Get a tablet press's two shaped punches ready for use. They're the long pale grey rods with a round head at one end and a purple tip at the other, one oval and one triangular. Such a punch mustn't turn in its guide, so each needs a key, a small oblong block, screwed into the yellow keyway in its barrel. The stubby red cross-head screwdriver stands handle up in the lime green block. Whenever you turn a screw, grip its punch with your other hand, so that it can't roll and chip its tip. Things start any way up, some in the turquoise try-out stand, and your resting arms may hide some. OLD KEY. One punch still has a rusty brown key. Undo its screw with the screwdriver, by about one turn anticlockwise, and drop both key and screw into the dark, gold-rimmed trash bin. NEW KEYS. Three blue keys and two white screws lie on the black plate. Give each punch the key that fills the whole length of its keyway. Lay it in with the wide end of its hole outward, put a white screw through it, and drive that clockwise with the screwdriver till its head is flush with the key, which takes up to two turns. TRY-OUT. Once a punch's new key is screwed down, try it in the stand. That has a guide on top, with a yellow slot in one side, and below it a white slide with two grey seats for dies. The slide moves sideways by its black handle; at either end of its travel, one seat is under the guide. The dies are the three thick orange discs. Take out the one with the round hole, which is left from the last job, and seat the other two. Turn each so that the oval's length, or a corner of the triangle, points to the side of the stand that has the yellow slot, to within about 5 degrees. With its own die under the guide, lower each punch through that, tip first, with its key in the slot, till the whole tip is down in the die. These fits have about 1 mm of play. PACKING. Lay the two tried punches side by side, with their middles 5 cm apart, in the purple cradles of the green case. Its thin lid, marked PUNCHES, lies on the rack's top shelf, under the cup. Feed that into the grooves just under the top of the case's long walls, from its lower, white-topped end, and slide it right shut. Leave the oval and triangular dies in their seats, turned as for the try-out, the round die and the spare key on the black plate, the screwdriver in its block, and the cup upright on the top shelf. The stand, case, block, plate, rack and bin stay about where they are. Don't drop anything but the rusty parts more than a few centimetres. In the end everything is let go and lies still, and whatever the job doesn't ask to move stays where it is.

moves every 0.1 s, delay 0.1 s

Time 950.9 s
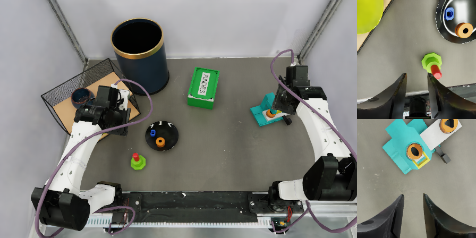C561 R592698369519583552594501465030 L440698347508590543598500482033

hold
hold
hold
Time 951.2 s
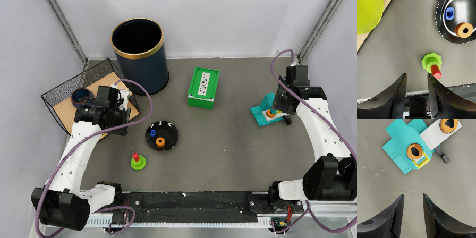C561 R592698369519583552594501465030 L440698347508590543598500482033

done
